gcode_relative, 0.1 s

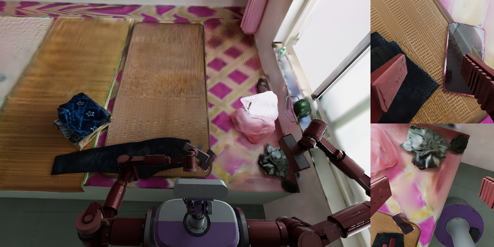R 334 -476 387, 13 -23 -96, -95 -30 -6, 92. L 470 -59 106, 38 -24 -89, -53 -84 0, 55. Camera -2 55 1310, 50 -1 -87, 1 -100 2

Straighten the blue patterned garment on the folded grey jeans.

T2 G91 G1 X-6.5 Y-8.7 Z-4.2 A-0.1 B0.0 C-0.7 S91.8
